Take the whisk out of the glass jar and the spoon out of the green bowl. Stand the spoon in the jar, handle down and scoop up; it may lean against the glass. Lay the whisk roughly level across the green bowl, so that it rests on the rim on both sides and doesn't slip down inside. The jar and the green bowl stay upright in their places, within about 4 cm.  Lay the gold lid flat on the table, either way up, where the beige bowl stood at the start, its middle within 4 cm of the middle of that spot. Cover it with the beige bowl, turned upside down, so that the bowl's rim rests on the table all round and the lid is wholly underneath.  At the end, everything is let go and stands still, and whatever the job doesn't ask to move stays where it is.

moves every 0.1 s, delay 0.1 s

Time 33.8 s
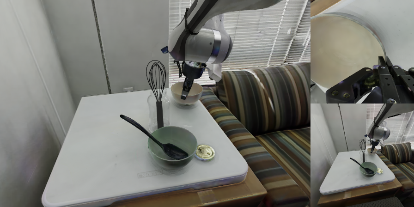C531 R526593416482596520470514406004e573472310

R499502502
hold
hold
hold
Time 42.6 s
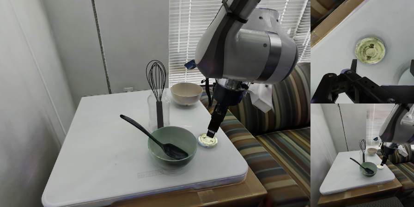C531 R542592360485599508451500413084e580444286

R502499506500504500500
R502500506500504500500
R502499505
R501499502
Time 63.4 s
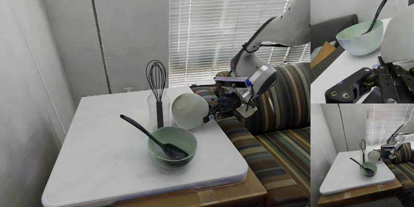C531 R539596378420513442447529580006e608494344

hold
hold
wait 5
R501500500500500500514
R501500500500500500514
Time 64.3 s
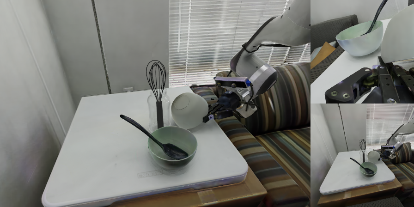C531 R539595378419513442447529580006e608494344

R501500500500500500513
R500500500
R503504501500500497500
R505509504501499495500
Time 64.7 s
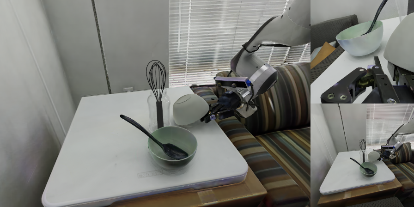C531 R539596378420513442447529580019e608494344

R506511505502499495500
R505511505501499495500
R506513505501499495500
R507512506501498495500
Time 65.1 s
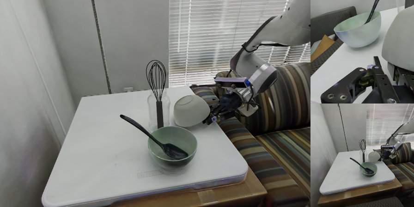C531 R542600380421520442449531580019e608495344

R509510508500499495500
R511509509500499496500
R514506512
R516502514
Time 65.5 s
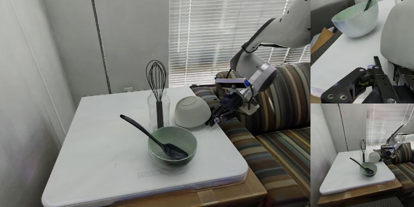C531 R546603383424525441449533579019e609498344

R518500515
R518500514
R516501513
R516501513
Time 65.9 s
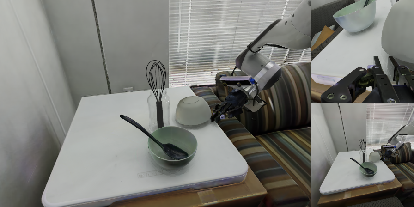C531 R553604389424525441449533580019e614501346

R516480513
R515459512
R503448505501502496500
R490454495502504493500
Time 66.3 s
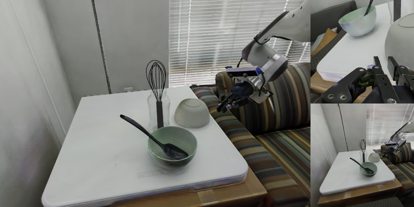C531 R560593395423525441450534580019e616496346

R476478482503505491500
R470493479504506490500
R471500482504507491500
R472496482503507491500
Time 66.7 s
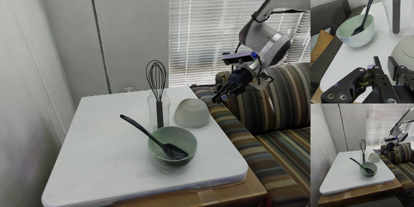C531 R550583389424538447459536584019e607474339

R472494484503508491500
R472495483503507491500
R471497482504507491500
R471496483504507491500
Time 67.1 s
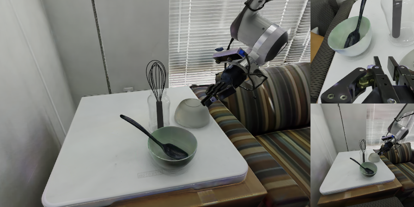C531 R538581381425550456472536589019e598460328

R472495483503507491500
R472495483503507490500
R472496485503508490500
R472495483504507491500
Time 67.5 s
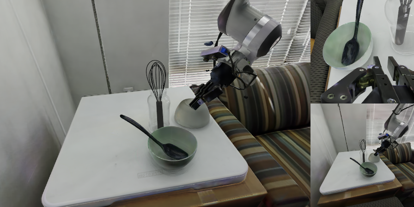C531 R526579374429562466486535593019e592451317

R472495483504507491500
R472495484503507491500
R472496484503507491500
R472496484503507491500
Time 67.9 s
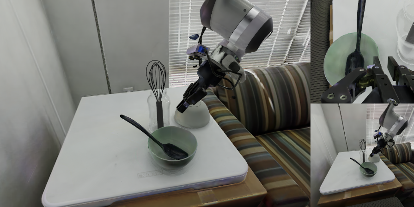C531 R514577367435572475498531595019e588445305

R472496484503507491500
R474495485503506492500
R484497492502504495500
R489498494501503496500
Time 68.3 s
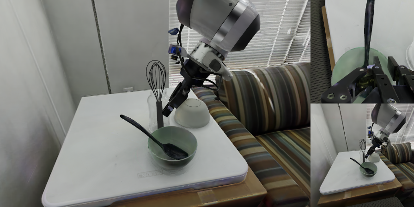C531 R503575360443580484510526596019e584444296

R490498496501503496500
R486497494502503495500
R487498492502503496500
R493500496501503497500
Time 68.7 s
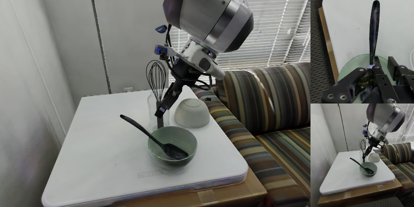C531 R498574357447584488515523596019e582443292

R495499500
R494499499500502498500
R493500498500502498500
R493501497501502497500
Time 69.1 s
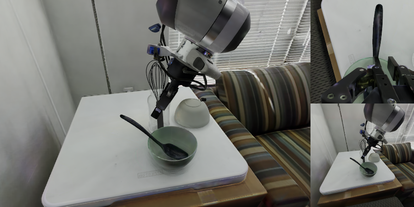C531 R496573355448585490518523596019e581444290

R494500498
R496500500
hold
R500501503
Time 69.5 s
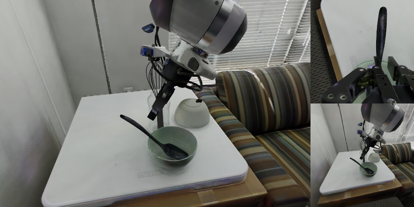C531 R494573354450586491519521596019e580444289

hold
hold
hold
hold
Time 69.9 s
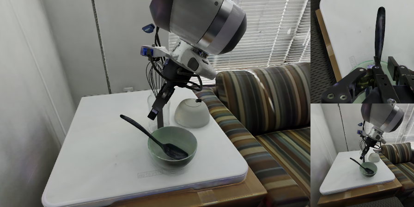C531 R494573355450586491520521596019e580444289

hold
hold
R494510499500500500512
R489518498500500499512
R489518499501501500510
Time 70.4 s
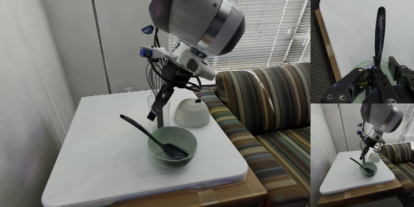C531 R493575354451586491519522596026e579445289

R491513500
R492508500
R492510500
R494509500
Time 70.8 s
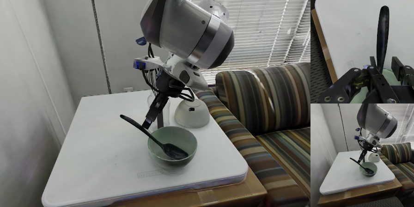C531 R489581354451587492520521596032e576450290

R496506500
R496504500
R496506500
R496507500
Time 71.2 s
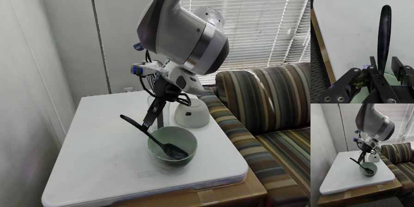C531 R487584354451587492520521596032e574453290

R495506500
R496505500
R498503500
hold
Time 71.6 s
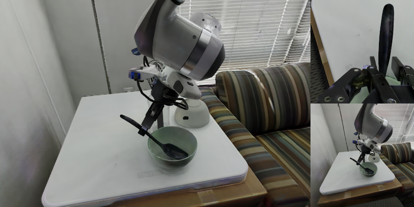C531 R486587353451587492520521596032e572455290

hold
hold
R499499500500500500468
R500499500500500500468
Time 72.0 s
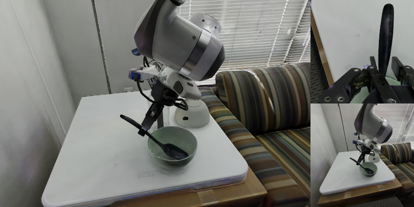C531 R486587354451587492520521596030e572455290

R500499500500500500471
R500499500500500500481
R500499500500500500484
R500499500500500500484
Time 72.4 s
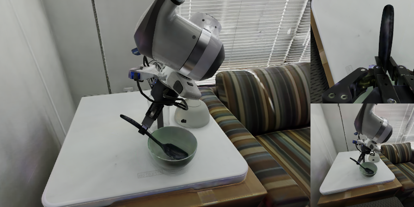C531 R486586354450586492520521596016e573455290

R501494500500500500484
R500489500
R500476500
R501467500
R501458499
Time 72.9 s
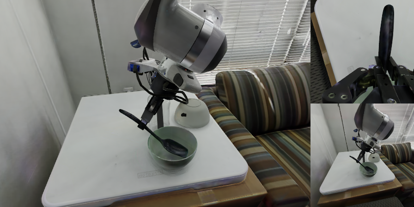C531 R485580354450586492520520596016e575451289

R501456498
R501475499
R502495499
R502507500
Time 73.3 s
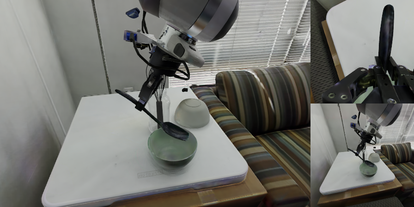C531 R486565354450586492520521596016e580443286

R499503501
R497497501
hold
hold
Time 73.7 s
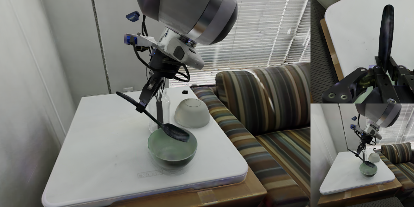C531 R486566354450586492520521596016e580444286

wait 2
R513497498502492497490
R526493497503484495490
R535490496503482494490
R533488497504483494490
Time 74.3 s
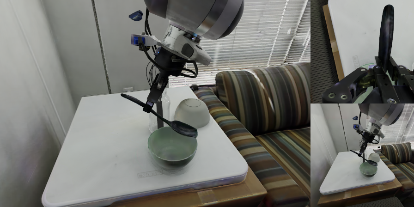C531 R492565353456589488506517598016e582441286

R531494496505483494490
R530495495505482494490
R531497496504482494490
R531497497504483493490
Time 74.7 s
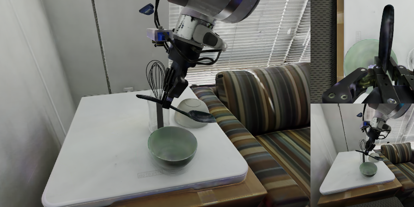C531 R505562351467593484481511598016e587436285

R528501496504483494490
R527504496505482494490
R527508497505482494490
R526510498505483494490
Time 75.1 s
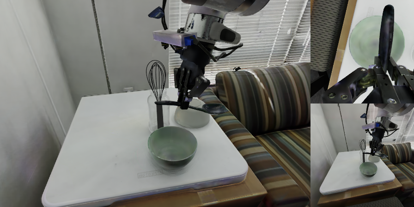C531 R517563350480596483457507590016e590433284

R524513497504483494490
R524515498505483494490
R523518499505482494490
R521521499505482494490
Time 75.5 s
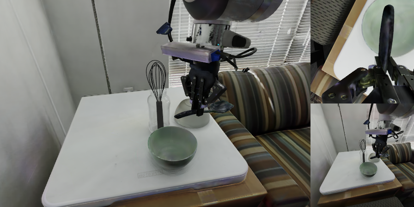C531 R527569349492599485435506576016e590434284

R520523500505483494490
R519524500505483494490
R519524498505482494490
R518524499505482494490
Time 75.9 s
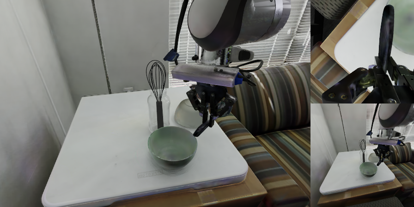C531 R535579348504599491418509557016e586436283

R518524499505483495490
R519524499505483495490
R520525499505482495490
R519525499506482494490
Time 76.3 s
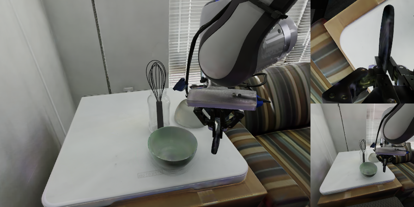C531 R543589348513599500407513534016e582440281

R516524499505485495490
R512521499504488496490
R509517500502491498490
R507512501502493498490
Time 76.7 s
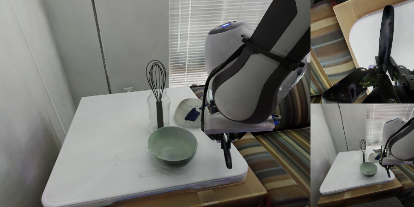C531 R550598347519598509403518515016e577445279

R504511500501496499490
R501510500
R500509500500499500490
R500508501
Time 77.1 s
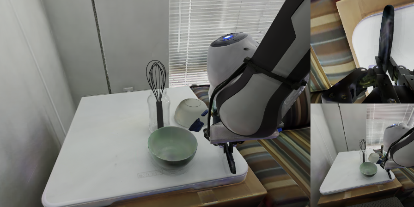C531 R552603347520597511402519511016e575448280

R500508500500498500490
R500508500
R500508500
R499505500500499500490
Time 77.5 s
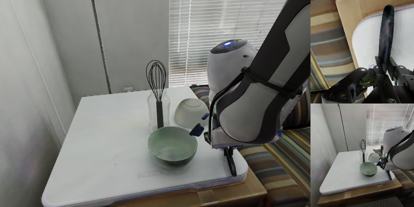C531 R553605347521597512402520509016e573450281

R499503500
hold
hold
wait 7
R500500500501500500540
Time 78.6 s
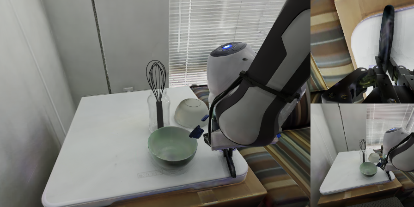C531 R552607347521597512402520508016e573451281

R500499500501500500540
R500499499500500500540
R501499500500500500540
R495476503501501500540
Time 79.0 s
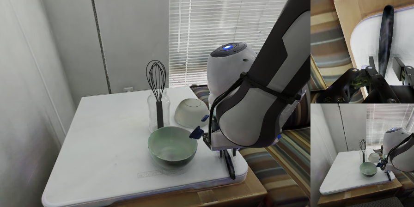C531 R552607347520597512402520508040e573450280

R489454506502501500540
R476445509504502500532
R469454514506502500523
R465465522508502500514
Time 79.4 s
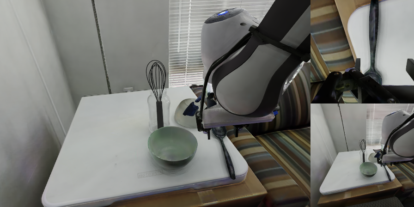C531 R545589351519597516402518511079e578443274

R464465522508503500500
R464462522507503500500
R463462521507503500500
R463464521507503500500
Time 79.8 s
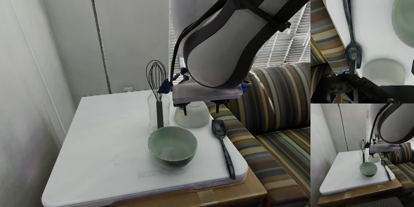C531 R529574360519595526403515516087e577444269

R463464521508503500500
R463463521508503500500
R462463520507503500500
R463463521507503500500
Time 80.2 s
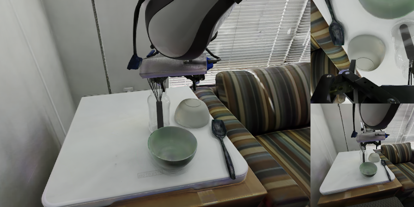C531 R514558369519591536403512522087e574447267

R462463522507502500500
R462464521507502500500
R462464520507503501500
R478479512504502500500
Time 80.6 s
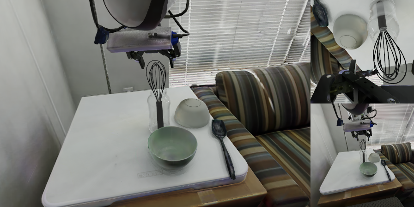C531 R498542378520587545404508526087e570453269

R493495504
R501504499
hold
hold
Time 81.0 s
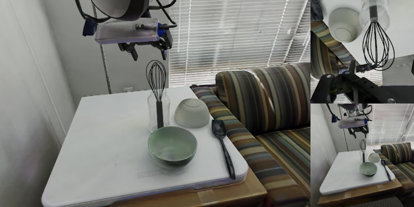C531 R495539380521586546404508528087e568456271

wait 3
R502511506
R505521512499499501500
R506527517
R504523514
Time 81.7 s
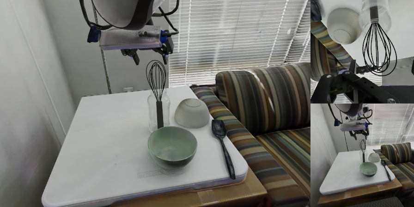C531 R496545383520586546404508527087e567458272

R500512505
R500510504
R501510506
R502512508
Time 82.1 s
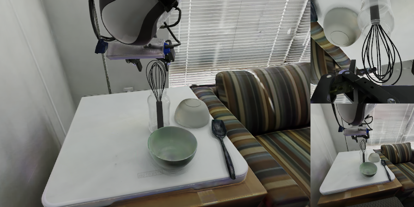C531 R497550386520587546404508527087e566461274

R500508504
R499505502
R500504502
R501507504
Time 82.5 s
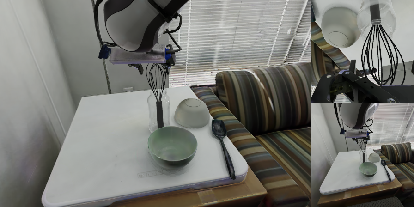C531 R498553387520587546404507527087e565463275

R501508505
R500507504
R500505503
R499503502
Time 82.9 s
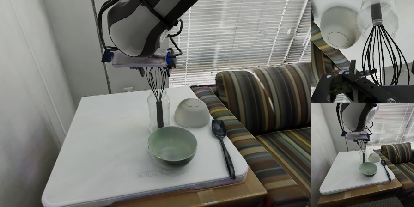C531 R498556389520587546404508527087e565464276

hold
hold
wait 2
R500500500500499500460
R500500500500499500460
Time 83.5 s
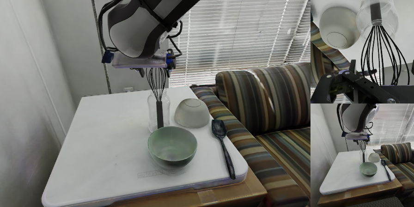C531 R498557389519587546404507526086e565464276

R500500500500500500460
R500499499500500500460
R500499499500500500460
R500499500500500500460
